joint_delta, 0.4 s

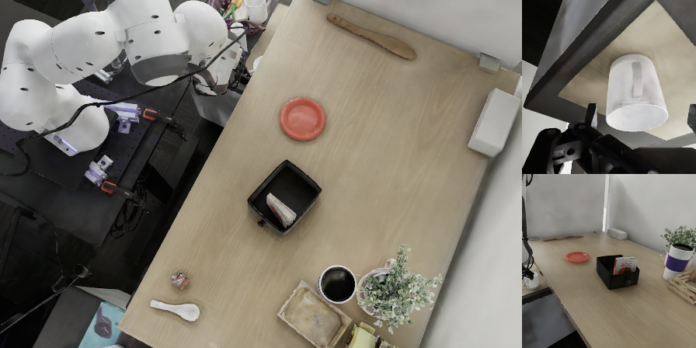R joints 23 53 25 -120 -147 150 137, 327 442 -120, 42 35 -83, -64 77 0, 88. Camera 683 -221 1292, -12 23 -97, 91 41 -1

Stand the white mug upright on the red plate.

R502560504540429433544500
